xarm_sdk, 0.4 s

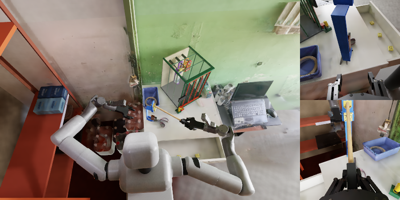R 313 -270 203, 39 91 -17, 92 -39 1, 18. L 413 92 162, -13 -85 -51, -99 16 -1, 57. Camera -133 -25 1241, 52 -1 -85, -5 -100 -1
right.set_servo_cartesian([313.4, -270.4, 202.8, 175.6, -80.1, 71.4])
right.set_gripper_position(211)
left.set_servo_cartesian([412.6, 92.2, 161.6, -179.0, -59.5, -100.0])
left.set_gripper_position(668)

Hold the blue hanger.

right.set_servo_cartesian([320.9, -247.0, 194.2, 175.9, -80.3, 74.9])
right.set_gripper_position(0)
left.set_servo_cartesian([406.1, 94.8, 161.4, -180.1, -60.7, -99.9])
left.set_gripper_position(674)
